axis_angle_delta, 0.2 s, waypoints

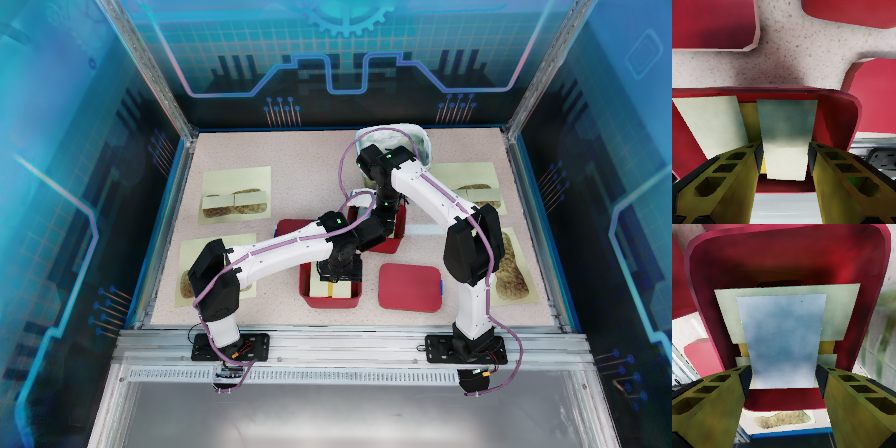R 321 -103 125, 0 0 -100, 98 -20 0, 65. L 157 12 118, 0 0 -100, -2 -100 0, 46. Camera -155 -9 975, 48 4 -88, 1 -100 -4

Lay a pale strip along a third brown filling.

right position: 0.0 -0.1 -1.2; rotation: -0.53 0.85 0.00 2.0; gripper: 5.4
left position: 0.3 0.1 -0.6; rotation: 0.68 0.59 0.44 1.1; gripper: 3.4
